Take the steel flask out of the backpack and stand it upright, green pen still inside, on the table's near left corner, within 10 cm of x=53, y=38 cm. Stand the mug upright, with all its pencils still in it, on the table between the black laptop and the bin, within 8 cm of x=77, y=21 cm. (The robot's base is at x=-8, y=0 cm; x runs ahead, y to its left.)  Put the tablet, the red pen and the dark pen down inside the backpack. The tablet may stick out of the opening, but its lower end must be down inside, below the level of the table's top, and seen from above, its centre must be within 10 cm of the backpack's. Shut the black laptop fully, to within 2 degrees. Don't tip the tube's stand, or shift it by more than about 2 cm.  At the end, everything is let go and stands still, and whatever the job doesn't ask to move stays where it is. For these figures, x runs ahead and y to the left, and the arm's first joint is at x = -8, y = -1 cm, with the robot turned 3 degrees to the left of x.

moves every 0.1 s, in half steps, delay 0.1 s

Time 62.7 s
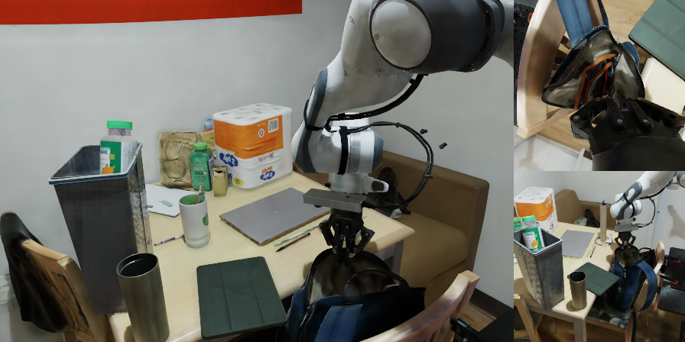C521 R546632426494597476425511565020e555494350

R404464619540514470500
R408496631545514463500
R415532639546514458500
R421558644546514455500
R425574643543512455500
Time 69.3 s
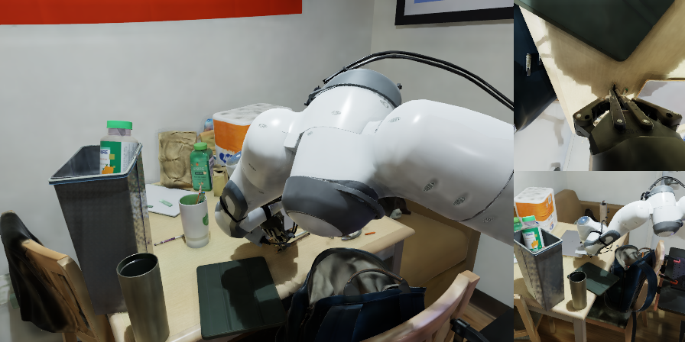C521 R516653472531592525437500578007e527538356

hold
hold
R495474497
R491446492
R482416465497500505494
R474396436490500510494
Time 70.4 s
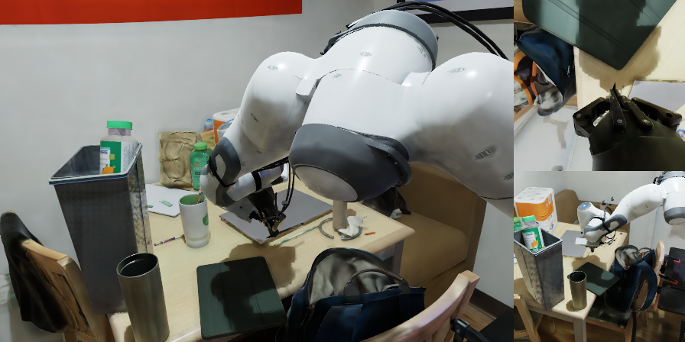C521 R509631456524596516437503577007e532519345

R474408294452492542494
R472408294453492543494e651342470
R471408297453490543494e664356480
R491404301450490546494
R507398306448490547494
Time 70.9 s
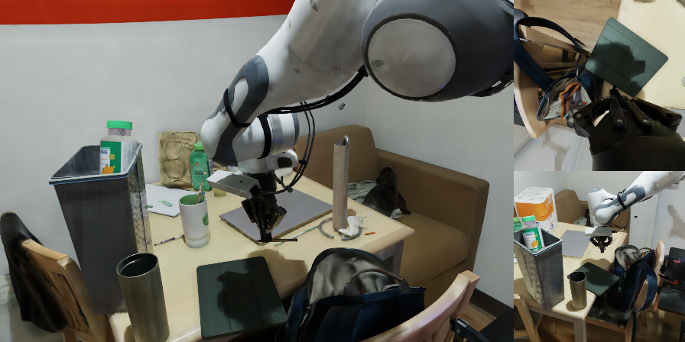C521 R502615424505599490433510574007e549496337

R567420376451490545494
R619442440459490541494
R651476509470492532494
R658498552477494526494
R640522561485496520494
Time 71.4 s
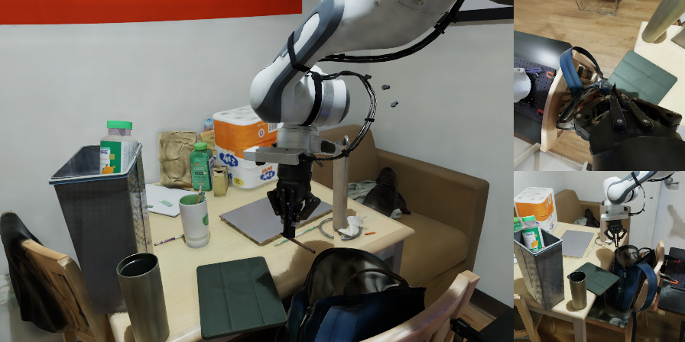C521 R522604414485592464428515568007e571483342

R620542562489496514494
R588568542493496508494
R564588525495496504494e449538549
R538604505e447538543
R525612490
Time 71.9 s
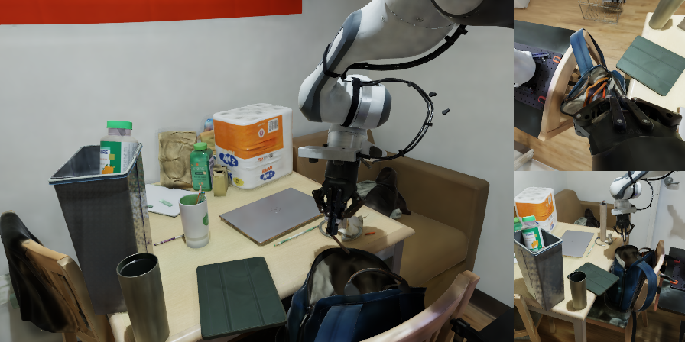C521 R540612421479589459427514567007e570486349

R521616485
R522616482
R525612483506498501494
R526606484507498502494
R524596485507500502494
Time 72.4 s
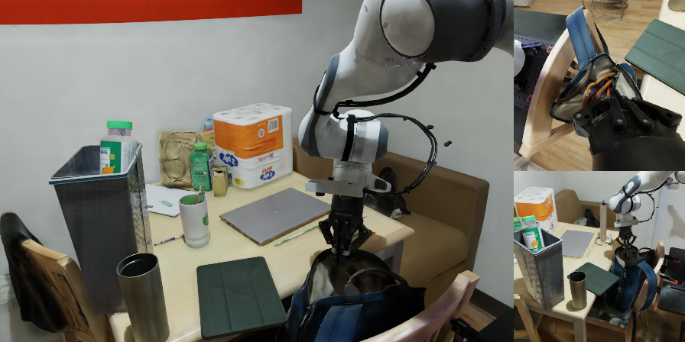C521 R544631417480588457426515566007e560493355

R523588487
R523582487
R521580488
R520572489
R519564492
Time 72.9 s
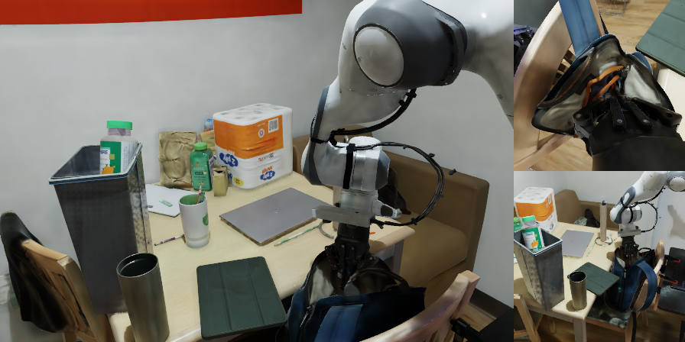C521 R548645413480588457426515566007e554500360

R518556493e499520527
R516550495e501516527
R510534497
R508522501
R508514504
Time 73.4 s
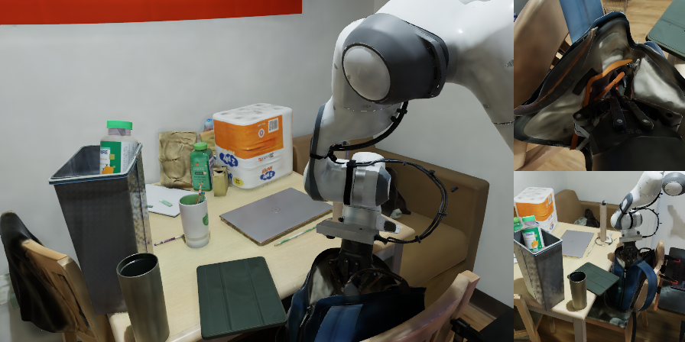C521 R549653412480588457426515566007e552504363

R507514502
R507514502
R507514502
R508512501
R510508497
R509506495
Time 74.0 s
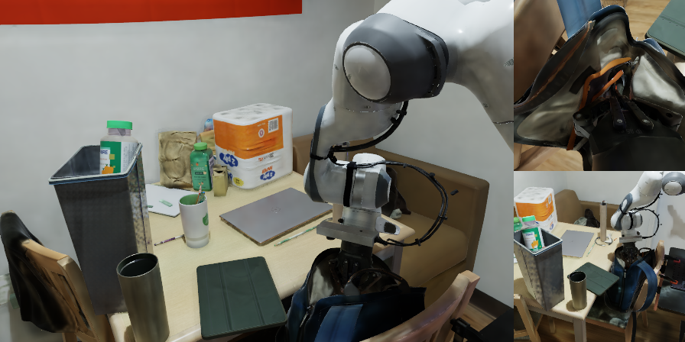C521 R549654413479589459426513566007e553504364

R508502494
R499498493
R492494493
R492494493
R492494493
R491494495
R491494495
R492494493
R492494493498500501514
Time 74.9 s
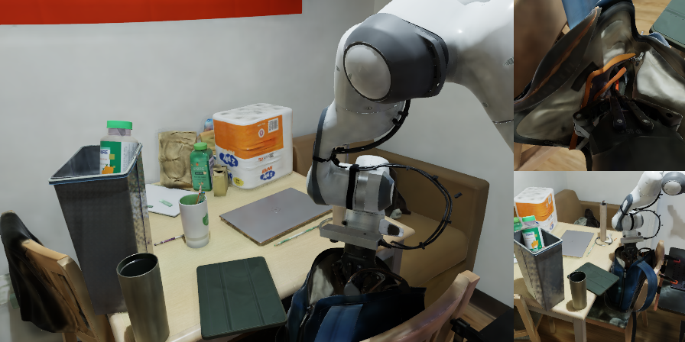C521 R551656413480589460426513566007e553504365

R493494495498500501513
R495494497498500501512
R499494506
R495470517
R490446523
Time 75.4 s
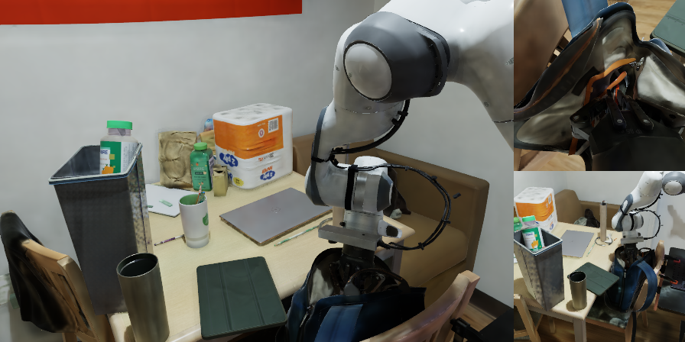C521 R550655411479589459425513565020e553503364

R481402534
R475366539
R459352551498480491500
R445352560496462485500
R439386565495440478500
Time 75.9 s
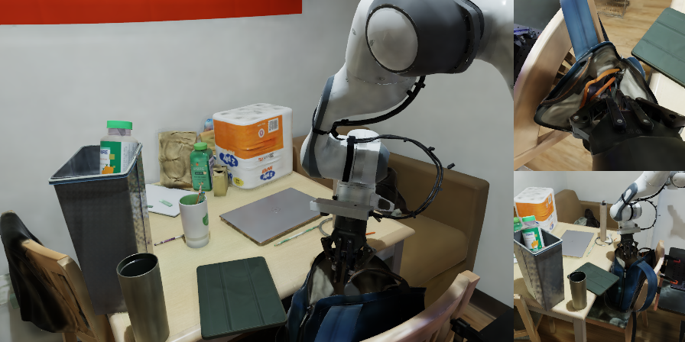C521 R544637416480588457423513562020e558496359

R440422569496424470500e454540514
R444458564499416464500e430564521
R444482558501412460500
R442500542506410459540
R440508528507408461540
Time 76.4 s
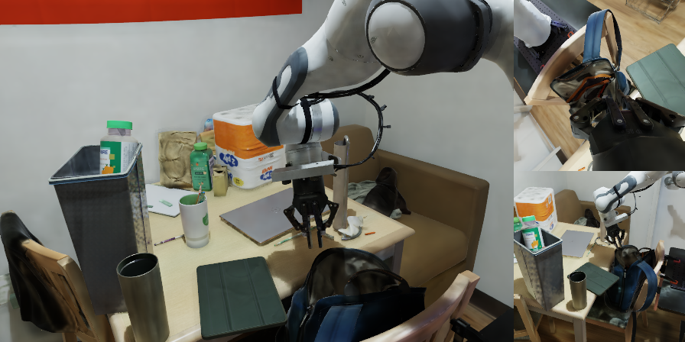C521 R529619423515588455405525516022e554497355

R437516502513406461540
R435516483518406465531
R435518468520408468522
R431518463524408473513
R434520461527408476505
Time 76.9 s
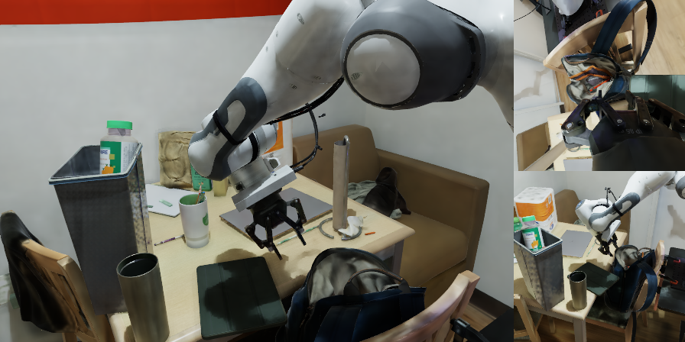C521 R514619415550585482416543468063e544502344

R438520458525410477500
R438520455524410478500e490496421
R437516454524410478500e496494426
R434512453522410480500
R432508447523412481500
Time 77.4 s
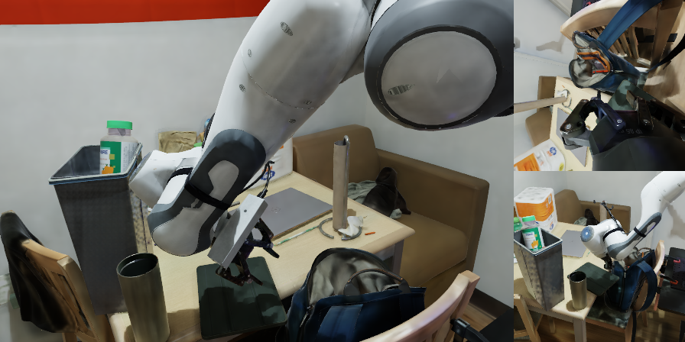C521 R501622403560575526451561437062e541502328

R428508443525412483500
R422508439523412484500
R424520441527418483500
R425532442533422484500
R438564465547438488500
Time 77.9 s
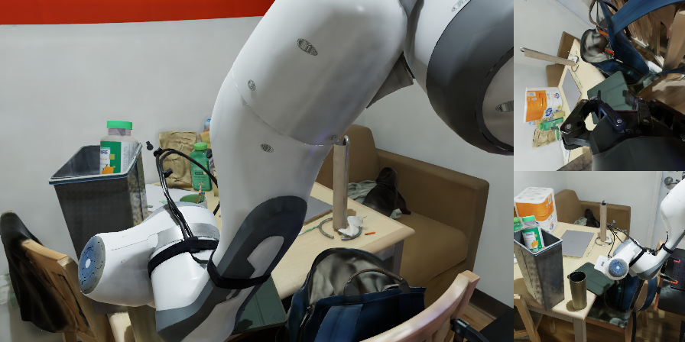C521 R489623390546564562491573432062e540503314

R449596485559452493500
R465624511567470500500
R473640527571480504500
R471632537566486505500
R465616539561488505500e437708451
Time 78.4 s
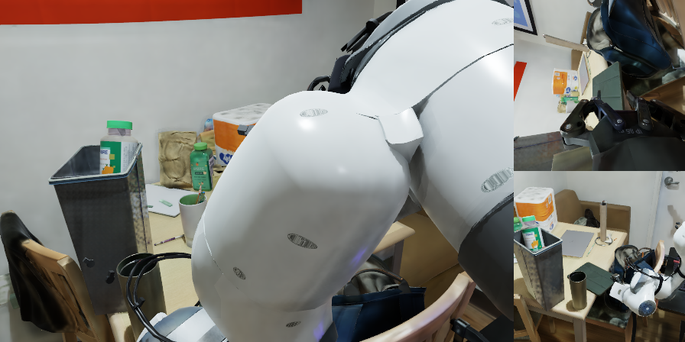C521 R487639385532538587505591458062e534519298

R461576532544490503500e457654476
R462544523528490503500
R464518516516492500500
R469504512510494500500
R474500509507494499500
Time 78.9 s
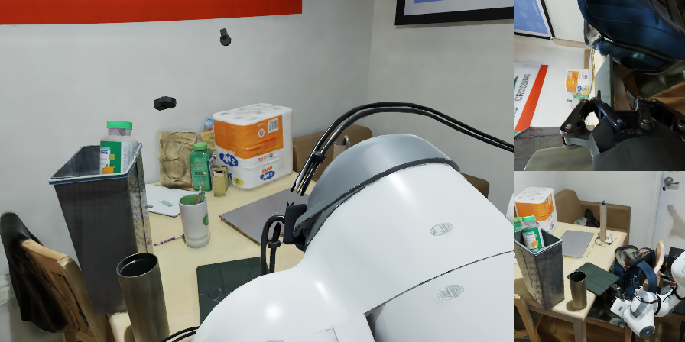C521 R485651388529521593503597477062e527540292

R478502510506494498500
R486508511504496499500
R493510511
R498510507
R500508503
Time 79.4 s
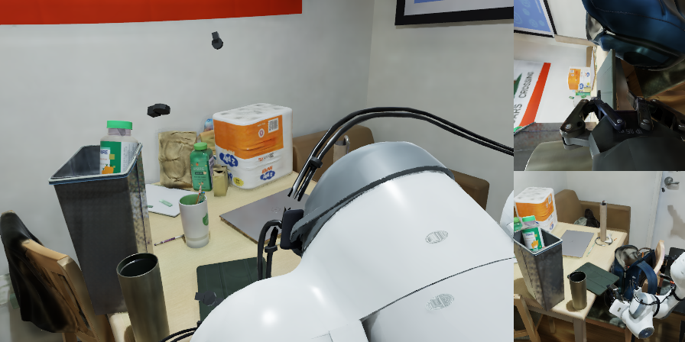C521 R482650389527519595504598480062e527541292

R500504497
R501500494
R502498496
R502498496
R503498497
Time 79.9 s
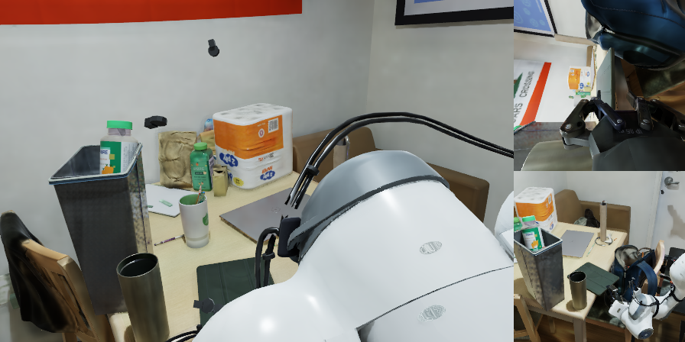C521 R482651390526518595504598480062e526543293

R503498497
R503498497
R503498497
R503498497
R503498497
R509496521
R514496543
R519498559
R520500569
R520506569
R517508566
R511508545
